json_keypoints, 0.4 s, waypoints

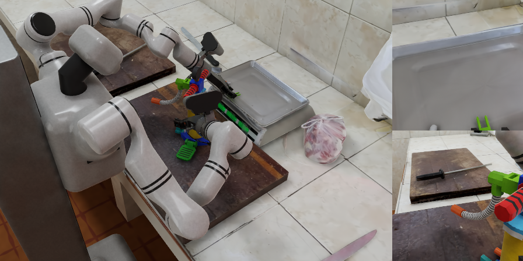R 291 -61 197, 17 86 -49, 98 -19 0, 61. L 547 40 120, 64 -22 -74, -32 -95 0, 33. Camera -221 -833 1010, 42 60 -68, 82 -58 0
{"right": {"points": [271.0, -164.1, 256.2, 251.3, -53.6, 197.6, 330.7, -69.2, 197.3]}, "left": {"points": [469.9, 66.3, 208.5, 538.5, 15.2, 120.3, 555.2, 65.1, 120.1]}}

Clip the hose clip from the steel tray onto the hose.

{"right": {"points": [271.0, -164.1, 256.2, 250.8, -53.5, 197.6, 331.2, -69.3, 197.3]}, "left": {"points": [469.4, 66.0, 200.7, 542.1, 26.7, 112.6, 550.8, 53.0, 112.4]}}
